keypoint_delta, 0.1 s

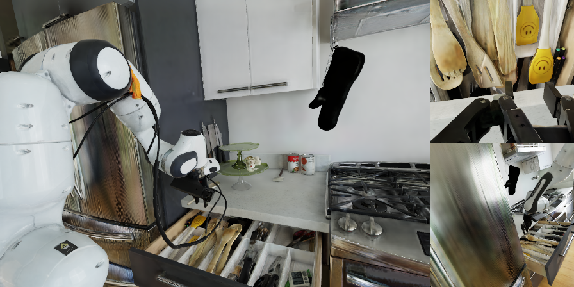R -94 399 857, 0 94 35, -86 -18 47, 36. Camera 454, -1 17 99, 100 9 0

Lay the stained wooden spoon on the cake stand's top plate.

R504504441529489510533503503
